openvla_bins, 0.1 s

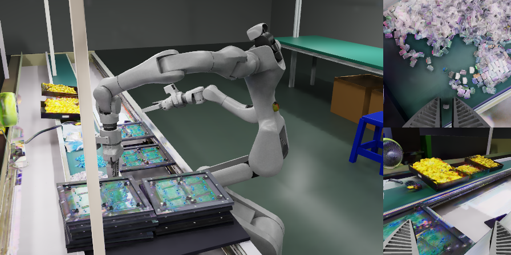R -247 -117 2354, -86 18 47, 40 -33 86, 118. L -317 227 1672, 1 94 34, 20 -33 92, 16. Base. Camera 806, 0 -94 -34

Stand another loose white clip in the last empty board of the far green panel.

128 128 128 128 128 128 250 127 128 128 128 136 132 37 128 128 128
